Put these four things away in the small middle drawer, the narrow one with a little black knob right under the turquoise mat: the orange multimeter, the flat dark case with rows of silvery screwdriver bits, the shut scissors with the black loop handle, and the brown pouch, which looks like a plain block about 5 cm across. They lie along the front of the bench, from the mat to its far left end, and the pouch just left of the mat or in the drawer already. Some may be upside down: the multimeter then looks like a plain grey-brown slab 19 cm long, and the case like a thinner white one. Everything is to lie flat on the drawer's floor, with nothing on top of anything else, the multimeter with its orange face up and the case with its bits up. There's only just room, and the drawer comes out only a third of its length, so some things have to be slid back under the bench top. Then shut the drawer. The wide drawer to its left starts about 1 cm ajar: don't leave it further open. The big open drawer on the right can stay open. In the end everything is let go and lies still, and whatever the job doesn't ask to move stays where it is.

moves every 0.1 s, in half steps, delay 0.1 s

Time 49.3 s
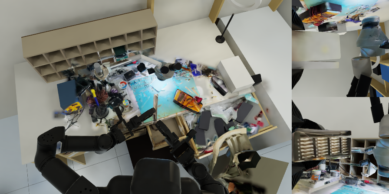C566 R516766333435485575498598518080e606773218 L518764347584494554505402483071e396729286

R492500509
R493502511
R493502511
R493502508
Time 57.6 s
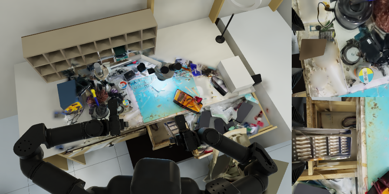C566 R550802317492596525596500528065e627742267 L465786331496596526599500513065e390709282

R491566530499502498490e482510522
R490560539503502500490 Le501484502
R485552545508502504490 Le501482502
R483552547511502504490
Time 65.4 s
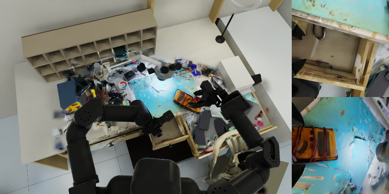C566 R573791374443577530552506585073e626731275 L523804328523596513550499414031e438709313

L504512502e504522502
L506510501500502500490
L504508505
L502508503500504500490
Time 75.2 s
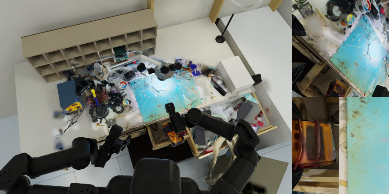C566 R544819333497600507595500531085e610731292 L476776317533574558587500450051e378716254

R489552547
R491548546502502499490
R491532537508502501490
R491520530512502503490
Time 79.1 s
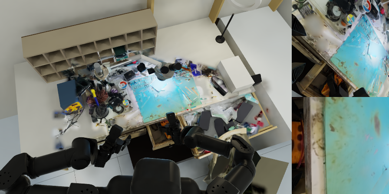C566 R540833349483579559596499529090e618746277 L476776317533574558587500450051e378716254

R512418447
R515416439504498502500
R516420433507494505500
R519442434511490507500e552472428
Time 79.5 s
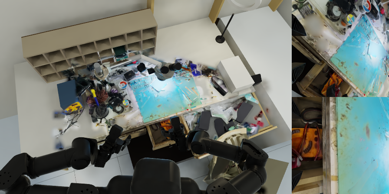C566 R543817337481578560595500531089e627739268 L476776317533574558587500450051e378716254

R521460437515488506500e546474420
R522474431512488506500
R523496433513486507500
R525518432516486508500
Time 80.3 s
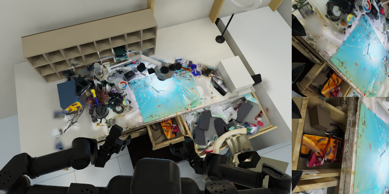C566 R551814318463562570589500547089e638730245 L476776317533574558587500450051e378716254

R513536477504496502500
R511528481
R508524484501498502500
R504518489
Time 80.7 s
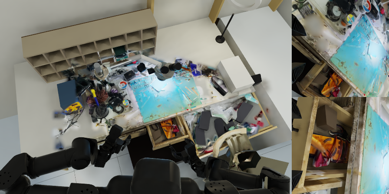C566 R552819314461559571587500549089e638731244 L476776317533574558587500450051e378716254

R505516491
R504512492501498502500
R505512493
R507514492502500499500
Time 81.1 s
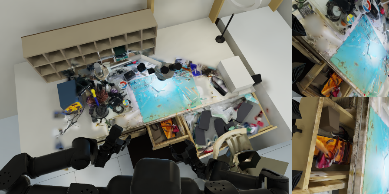C566 R553822313460558571587500550089e638732243 L476776317533574558587500450051e378716254

R504512492503498500500
R502508493
R503506498
hold
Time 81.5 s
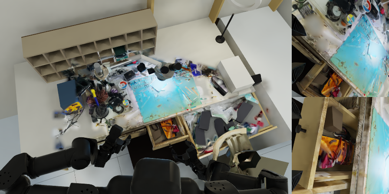C566 R554823312459557571586500550089e638733243 L476776317533574558587500450051e378716254

hold
hold
R503510500500502500460
R503518500500502500460
R504524499500500500460
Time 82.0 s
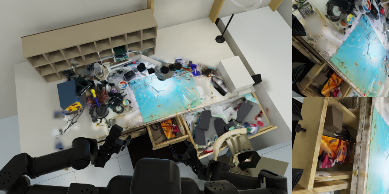C566 R554824312459557571587500550067e637734243 L476776317533574558587500450051e378716254

R506524501500500500460
R506524501499500498460
R503522500499500498460
R498514514500500500471
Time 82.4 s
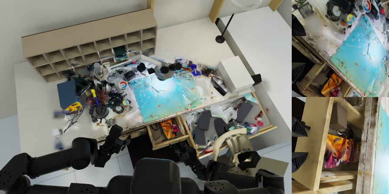C566 R554829313459557571587499550014e636736245 L476776317533574558587500450051e378716254

R494506525498500501487
R488500546
R485498558
R481492569
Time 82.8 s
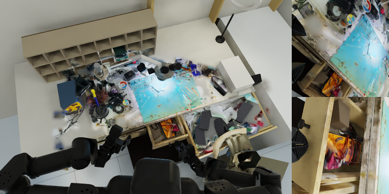C566 R552831319459559570586501550000e635739248 L476776317533574558587500450051e378716254

R481490572
R479490573
R479490573e483524524
R481492572e480526523
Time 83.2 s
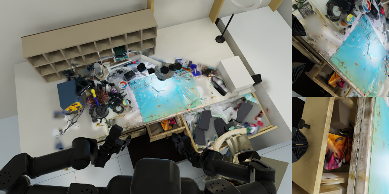C566 R548831331459559570586500551000e631743254 L476776317533574558587500450051e378716254

R481492572
R485494561
R488490556
R492492542
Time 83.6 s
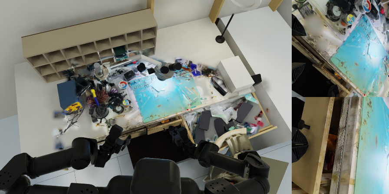C566 R544831342459558570586501550000e628747259 L476776317533574558587500450051e378716254

R495492535
R497494522
R500494513
R519470472
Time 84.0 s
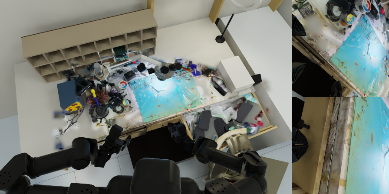C566 R543831346459558570586501550000e628746259 L476776317533574558587500450051e378716254

R535448439
R539422440
R529404459e543432445
R527386479e537428447
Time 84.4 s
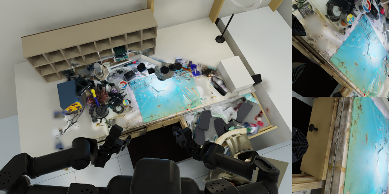C566 R551816336459558571587500550000e635736252 L476776317533574558587500450051e378716254

R527388479
R514434486
R502474499
R496496498
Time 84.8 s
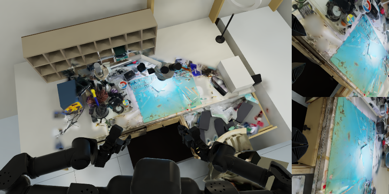C566 R555803333459557571587500550000e639726245 L476776317533574558587500450051e378716254

hold
hold
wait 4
R502500499502500499540
R500500500502500499540
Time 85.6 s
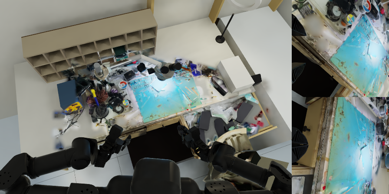C566 R554802333459557571587500550006e639726245 L476776317533574558587500450051e378716254

R500500500500500500540
R499502498500500500534
R499502498500500500522
R500502500500500500513
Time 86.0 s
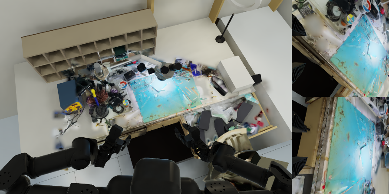C566 R555802333459557571587500550055e639726245 L476776317533574558587500450051e378716254

R500500500500500500505
hold
hold
hold
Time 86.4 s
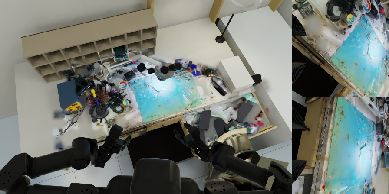C566 R554802333459557571587500550059e639726245 L476776317533574558587500450051e378716254

hold
hold
hold
hold
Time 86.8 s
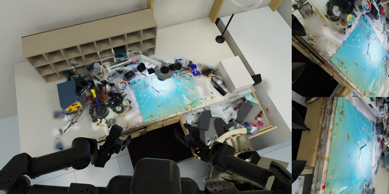C566 R554802333459557571587500550059e639726245 L476776317533574558587500450051e378716254

hold
hold
hold
hold
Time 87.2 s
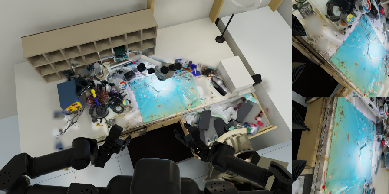C566 R554802333459557571587500550059e639726245 L476776317533574558587500450051e378716254

hold
hold
hold
hold
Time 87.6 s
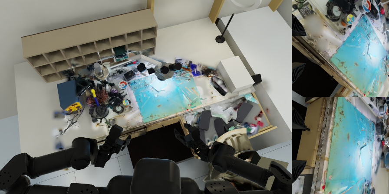C566 R554802333459557571587500550059e639726245 L476776317533574558587500450051e378716254

done
